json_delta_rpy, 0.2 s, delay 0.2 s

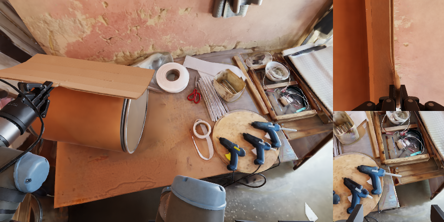R 373 -367 431, 48 -1 -88, 2 -100 2, 87. L 477 673 548, 93 -16 -34, 33 -6 94, 9. Camera 133 298 1058, 45 0 -89, 0 -100 0

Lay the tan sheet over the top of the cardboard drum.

{"right": {"grip": 1.00}, "left": {"position": {"x": -14.1, "y": 2.9, "z": -33.9}, "grip": 0.00}}
